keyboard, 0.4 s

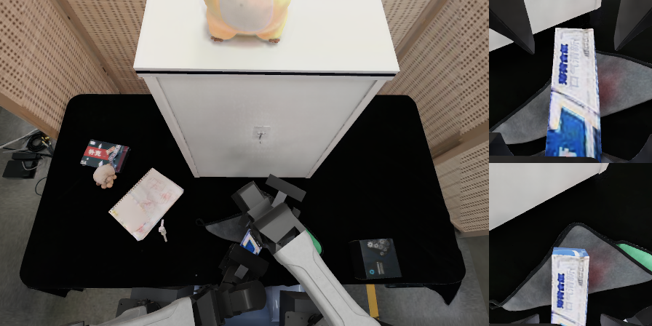R 59 729 97, 14 94 32, 88 3 -47, 73. L 8 822 24, 33 63 70, 87 8 -49, 52. Camera 901, 1 93 37, 100 -1 0

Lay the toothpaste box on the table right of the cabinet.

L> w1 x41
